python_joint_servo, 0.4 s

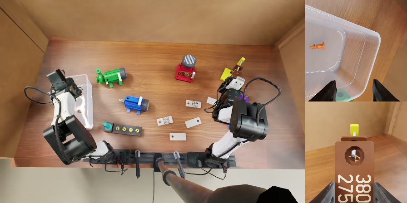R joints -13 105 25 72 14 1, 407 -385 136, 88 -45 -14, -46 -89 -1, 39. L joints 33 86 54 -18 0 -90, 336 468 145, 54 34 -77, 64 42 64, 37. Camera -37 23 930, 36 2 -93, 4 -100 -1
right.servo_j([-0.219, 1.841, 0.443, 1.255, 0.241, 0.025])
right.gripper.move(0.039)
left.servo_j([0.572, 1.507, 0.947, -0.311, 0.004, -1.567])
left.gripper.move(0.037)

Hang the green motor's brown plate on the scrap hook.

right.servo_j([-0.224, 1.887, 0.478, 1.270, 0.234, 0.019])
right.gripper.move(0.029)
left.gripper.move(0.038)
